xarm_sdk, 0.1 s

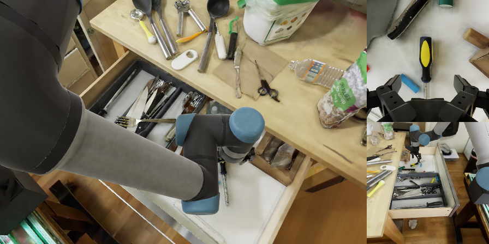R 507 -418 91, 0 0 -100, 68 -73 0, 85. Camera 241 -459 833, 35 29 -89, 65 -76 0
arm.set_servo_cartesian([507.2, -417.6, 90.8, 179.8, -0.2, 42.9])
arm.set_gripper_position(850)

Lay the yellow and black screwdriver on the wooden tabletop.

arm.set_servo_cartesian([505.0, -416.8, 87.6, 180.1, -0.1, 43.0])
